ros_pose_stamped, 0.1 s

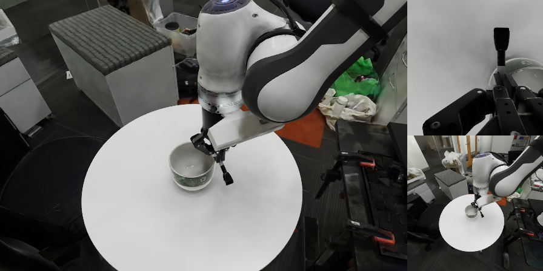R 528 29 129, -1 0 -100, 80 60 -1, 9. Camera 468 417 610, 17 -67 -72, -97 -23 -2
pose: {position: {x: 0.5281, y: 0.0290, z: 0.1291}, orientation: {x: -0.449, y: -0.893, z: 0.002, w: 0.002}}
gripper: {position: 0.0090}

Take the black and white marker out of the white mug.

pose: {position: {x: 0.4918, y: 0.0378, z: 0.1165}, orientation: {x: -0.434, y: -0.899, z: -0.027, w: 0.063}}
gripper: {position: 0.0004}
